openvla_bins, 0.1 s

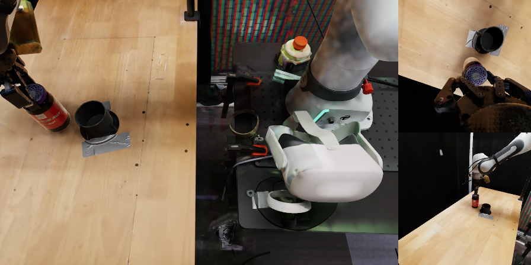R -393 -88 604, 3 46 89, 41 80 -43, 66. Camera 621, 0 -46 -89

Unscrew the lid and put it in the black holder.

128 128 128 127 121 115 77
